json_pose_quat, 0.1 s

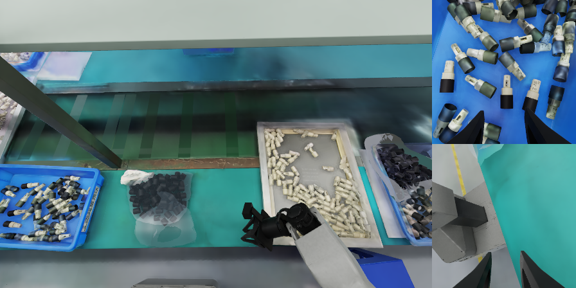R 417 -347 88, -15 68 -72, 82 -33 -48, 27. L 506 558 118, 11 -52 -85, -98 -20 -1, 39. Camera 398 -261 806, 45 1 -89, -1 -100 -2
{"right": {"position": [0.417, -0.347, 0.088], "rotation": [0.357, -0.807, -0.458, -0.110], "gripper": 0.027}, "left": {"position": [0.506, 0.558, 0.118], "rotation": [0.173, 0.742, -0.610, 0.217], "gripper": 0.039}}

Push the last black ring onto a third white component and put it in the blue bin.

{"right": {"gripper": 0.028}, "left": {"position": [0.503, 0.561, 0.150], "rotation": [0.174, 0.741, -0.612, 0.214], "gripper": 0.040}}
